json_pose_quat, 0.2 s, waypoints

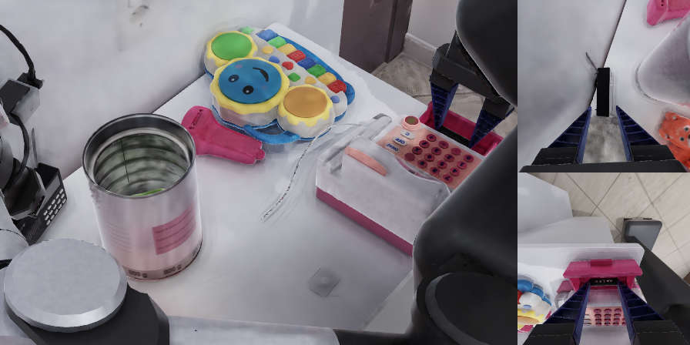R 240 -260 34, 0 20 -98, -100 -3 0, 49. L 553 238 100, 31 -35 -88, -92 -36 -18, 48. Camera -75 510 877, 43 -49 -76, -75 -66 0
{"right": {"position": [0.240, -0.260, 0.034], "rotation": [0.073, -0.713, 0.694, 0.072], "gripper": 0.049}, "left": {"position": [0.553, 0.238, 0.100], "rotation": [0.055, 0.790, -0.563, 0.237], "gripper": 0.048}}

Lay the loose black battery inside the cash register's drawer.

{"right": {"position": [0.239, -0.260, 0.025], "rotation": [0.073, -0.711, 0.695, 0.074], "gripper": 0.013}, "left": {"rotation": [0.055, 0.790, -0.563, 0.236]}}
